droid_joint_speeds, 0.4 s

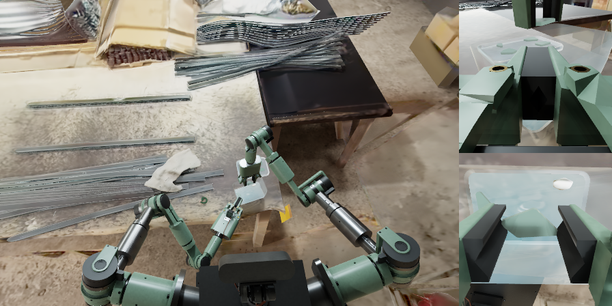R joints 162 -101 -100 -50 18 117 21, 504 -61 98, 0 -1 -100, 26 -96 1, 35. L joints 24 92 49 -99 27 104 -138, 414 -3 79, 85 -51 -12, -52 -86 1, 0. Camera -117 48 1321, 55 -1 -84, -6 -100 -2

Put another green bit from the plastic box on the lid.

[-0.03, 0.18, 0.19, 0.13, -0.14, -0.51, -0.60, 0.61, -0.01, -0.01, -0.01, -0.03, -0.03, -0.02, 0.02, 1.00]
